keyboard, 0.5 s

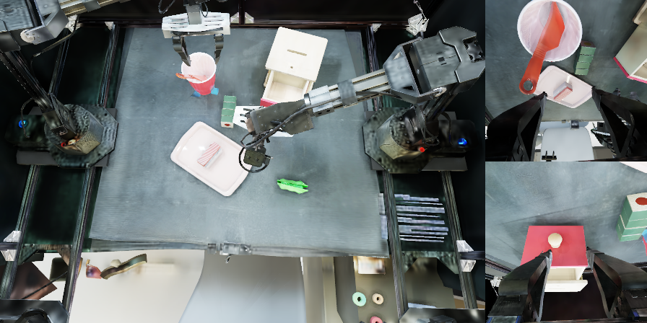R 63 734 347, 13 90 43, -96 1 28, 43. L -107 635 459, 3 98 -21, 100 -1 7, 55. Camera 836, -1 96 29, 100 1 0

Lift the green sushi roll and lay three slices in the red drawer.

R> a91 f23 w63 k10 q10 j1 z13 L> d1 r1 w2 q1 j1
